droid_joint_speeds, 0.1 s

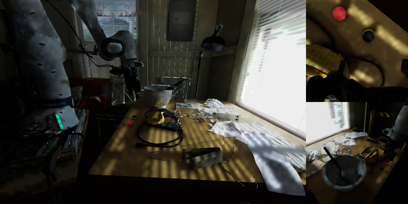R joints -1 -16 6 -167 1 159 -5, 366 27 142, 12 0 -99, -16 99 -2, 88. Camera 182 -676 324, 38 88 -28, 92 -40 2

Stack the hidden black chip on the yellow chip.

[-0.07, 0.01, 0.09, 0.01, 0.07, -0.01, -0.04, 0.00]
